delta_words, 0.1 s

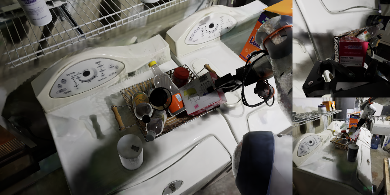R 258 637 458, -69 72 -4, -67 -66 -34, 83. Camera 773, 0 83 56, 100 0 0

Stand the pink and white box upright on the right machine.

R left 3 up 1 near 4 tipaway 1 cw 1 close 40
